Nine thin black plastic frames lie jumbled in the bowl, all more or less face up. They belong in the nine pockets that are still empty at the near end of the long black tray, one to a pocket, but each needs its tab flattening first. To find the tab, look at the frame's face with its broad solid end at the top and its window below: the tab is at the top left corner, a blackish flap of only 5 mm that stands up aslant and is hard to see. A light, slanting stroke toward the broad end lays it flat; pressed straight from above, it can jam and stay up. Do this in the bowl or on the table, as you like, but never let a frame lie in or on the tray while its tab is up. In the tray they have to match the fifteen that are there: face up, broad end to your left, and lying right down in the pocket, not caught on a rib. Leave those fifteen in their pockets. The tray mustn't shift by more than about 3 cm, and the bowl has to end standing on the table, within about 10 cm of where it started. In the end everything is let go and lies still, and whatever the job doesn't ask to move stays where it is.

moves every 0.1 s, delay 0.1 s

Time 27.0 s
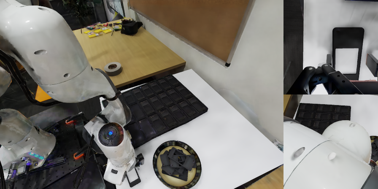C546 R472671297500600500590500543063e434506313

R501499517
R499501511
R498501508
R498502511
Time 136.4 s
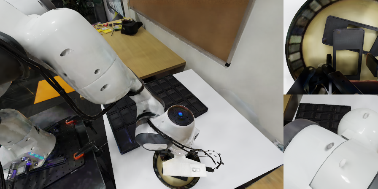C546 R524667303506600498400506507063e442518309

R500503500
R500502500500499499472
R500501499500500499472
R500500499500500500474
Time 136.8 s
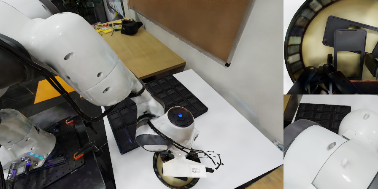C546 R524668303506600498400506507056e442519309

R499500500500500501483
R499500500500500501484
R499500500500500500484
R499496500
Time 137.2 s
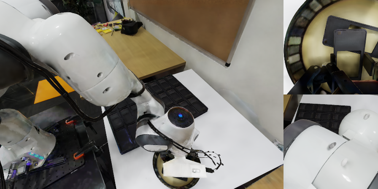C546 R524668303506600498400506507051e442518309

R499491500
R499480500501500502490
R498472500501500504490
R498468501502500505490
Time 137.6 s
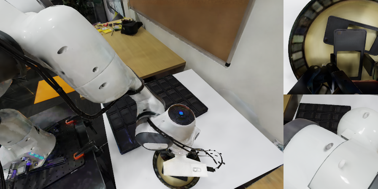C546 R524662303504600498400504507051e440515309

R499469501502500505490
R499484501501500503490
R499495500
R498503501
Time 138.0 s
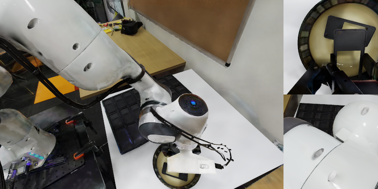C546 R524654303500600500400500507051e437510309

hold
hold
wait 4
R491500498500508500490
R483500496500515500490
